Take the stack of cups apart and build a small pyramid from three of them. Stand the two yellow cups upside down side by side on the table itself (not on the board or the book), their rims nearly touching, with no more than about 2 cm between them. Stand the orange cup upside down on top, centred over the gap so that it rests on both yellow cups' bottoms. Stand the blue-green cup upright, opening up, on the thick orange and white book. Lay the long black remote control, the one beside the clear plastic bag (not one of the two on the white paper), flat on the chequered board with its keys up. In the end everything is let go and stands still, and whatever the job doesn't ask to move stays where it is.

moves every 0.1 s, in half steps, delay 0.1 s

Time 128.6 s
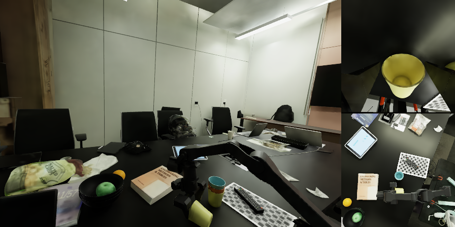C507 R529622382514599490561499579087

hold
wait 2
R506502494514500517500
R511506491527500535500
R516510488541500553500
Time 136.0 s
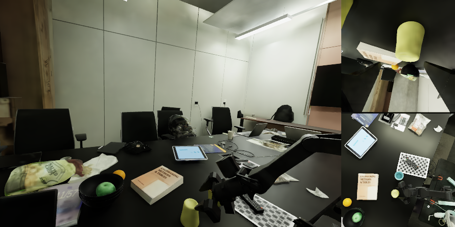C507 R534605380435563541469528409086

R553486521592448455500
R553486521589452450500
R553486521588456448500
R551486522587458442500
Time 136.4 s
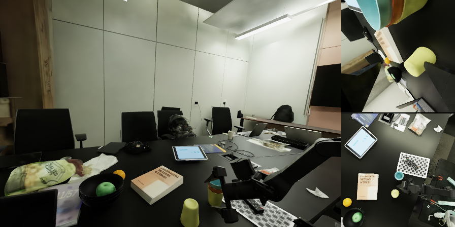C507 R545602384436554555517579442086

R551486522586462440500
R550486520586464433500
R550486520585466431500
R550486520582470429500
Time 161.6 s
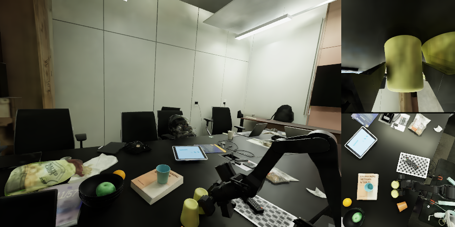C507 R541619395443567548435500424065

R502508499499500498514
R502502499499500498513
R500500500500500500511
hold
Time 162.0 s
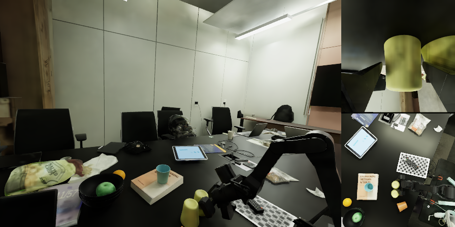C507 R541621395443567548435499424078

hold
hold
hold
R504476495
R511452491
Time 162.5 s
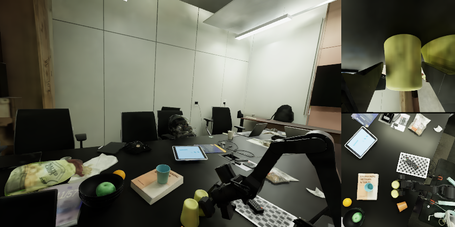C507 R541620395443567548435499424076

R512430477513484490510
R510422465521468481510
R499452453540444466506
R488486447552428454500
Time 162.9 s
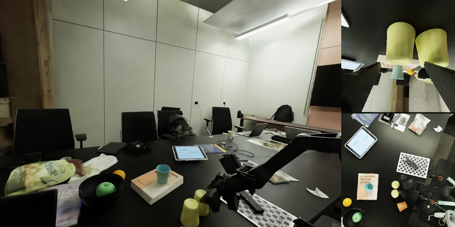C507 R543607390442568546448513416087

R482504444561418450500
R483504445562416451500
R484504447562416456500
R483504445561416457500
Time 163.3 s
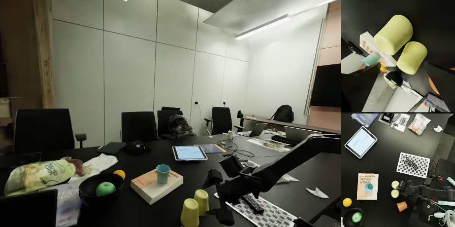C507 R540607379441570540509556418087

R483502445562416458500
R483504445562414458500
R483504445564414459500
R483504445564414462500
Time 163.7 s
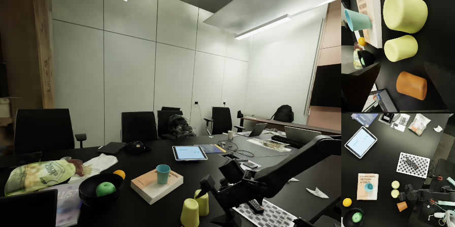C507 R536607368439572534565570469087

R484502447563414465500
R486504446564414466500
R483502445565412468500
R483504445565412468500
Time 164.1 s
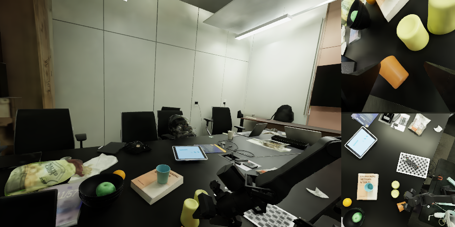C507 R532608357438573528577549542087

R482502448562416472500
R483502450559420474500
R488500466543442483500
R493500479528462489500
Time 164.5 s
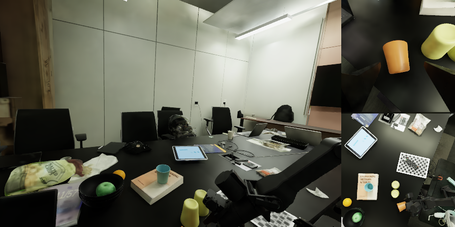C507 R529609347438575523543508590087

R498500492511484496500
R498500497503494498500
hold
hold
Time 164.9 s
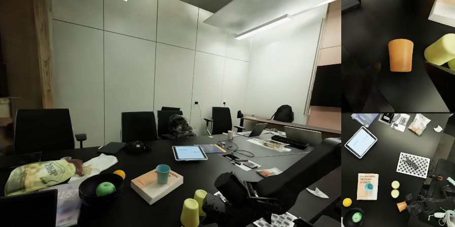C507 R528609345438575522532499595087

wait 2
R490516503
R482534505
R474550508
R469554510
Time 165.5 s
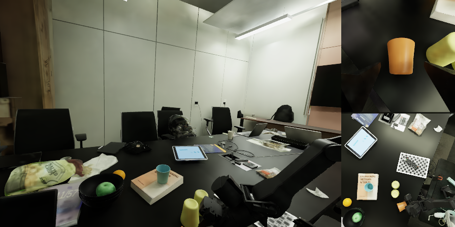C507 R526614345438576522532499595087

R474548508500502500500
R480534505
R488518502501502502460
R495508503500500500460
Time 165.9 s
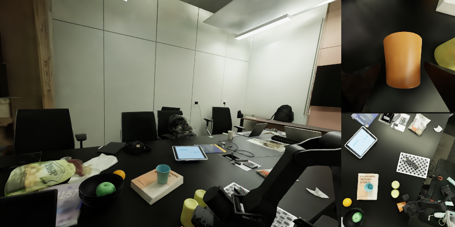C507 R521622347438575522533499594079

R499502503500500500472
R500500500500500500481
R502502499500500500481
R501502497500500500481
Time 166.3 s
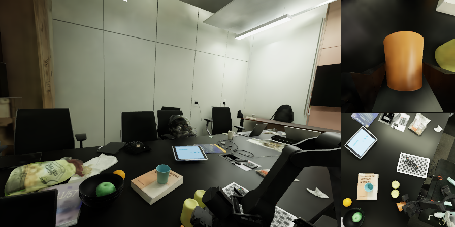C507 R521623347438575523534499594064

R502482499489514504490
R502464499479526507490
R501442511458554519490
R503430521442574528490
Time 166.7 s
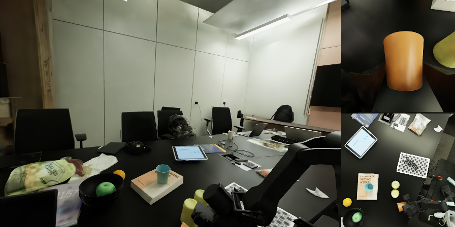C507 R521618347438575523545510589064

R506434531435586535490
R507444533436586536490
R507448533435584539490
R507448533434584542490
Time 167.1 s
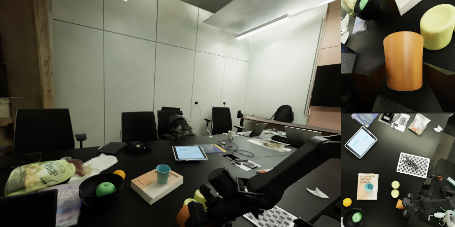C507 R523606353436572528576554537064

R508446535435582543490
R509450536432582543490
R510454542431580545490
R511458549432578547490
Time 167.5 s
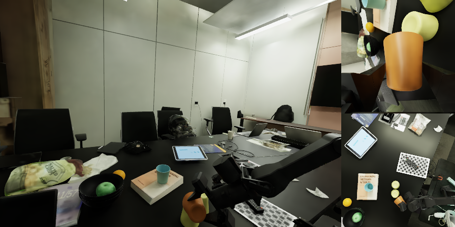C507 R525597360433566534557575465063

R514468558432576550490
R518476568433576552490
R520486581432574554490
R521496587432572554490
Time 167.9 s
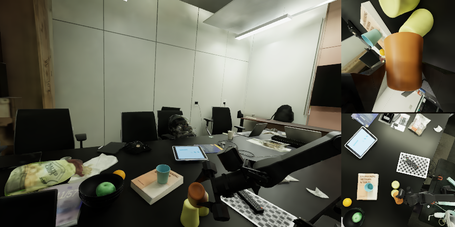C507 R529592373432560541499556417063

R519508579437564551490
R515516567441556547490
R510524538460538531490
R503524514474522519490
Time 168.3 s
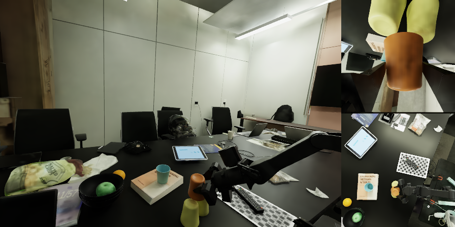C507 R533594387431556546450510414063

R498516501491508508490
hold
hold
hold
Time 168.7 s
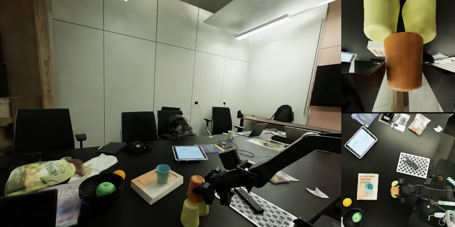C507 R533597387431555547444500417063

hold
R503504501
R502510499
R501512497
R499512498
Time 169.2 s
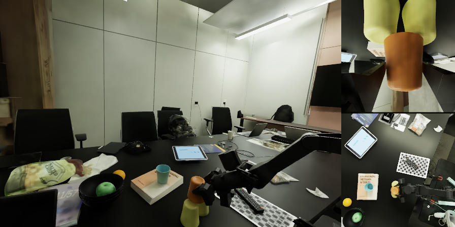C507 R533598387431555547444500417063

R500506500501500502523
R500502500501500502523
R500498500500500500520
hold
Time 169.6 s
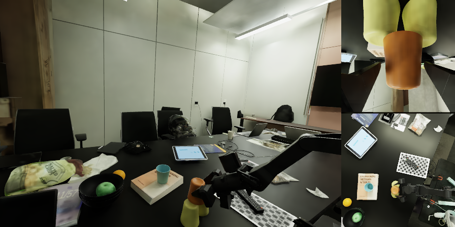C507 R533599387431555547444501417087

hold
hold
hold
hold
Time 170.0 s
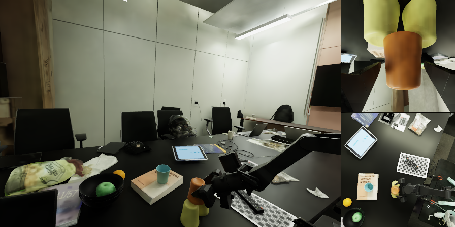C507 R533599387431555547444500417086

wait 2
R509484492
R518468487
R535446476
R547432469
R547426469
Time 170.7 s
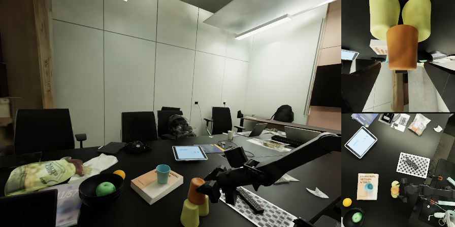C507 R538591384431555547444501417086

R545434470
R531452478
R519468485
R510488494
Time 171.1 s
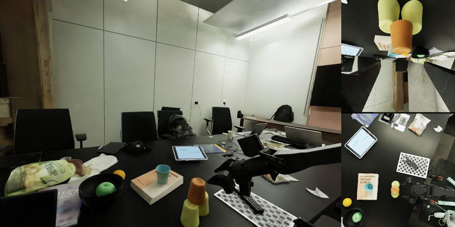C507 R545579379431555547444501417086

R503496498
hold
hold
hold
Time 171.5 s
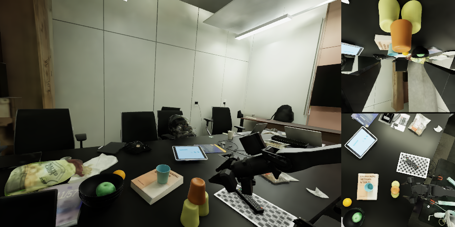C507 R546578379431555547444501417086

hold
hold
hold
hold
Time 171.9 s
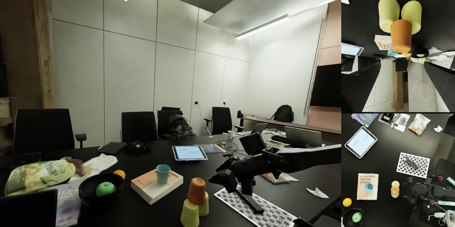C507 R546578378431555547444501417086

hold
hold
hold
hold
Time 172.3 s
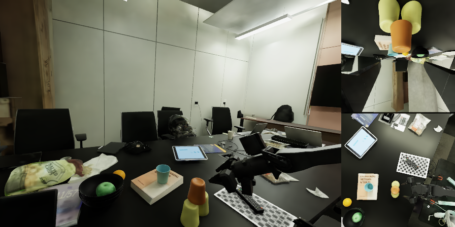C507 R546578378431555547444501417086

hold
hold
hold
hold
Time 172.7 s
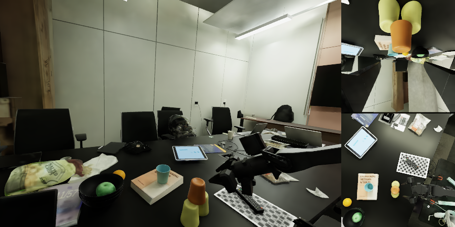C507 R546578378431555547444501417086

done
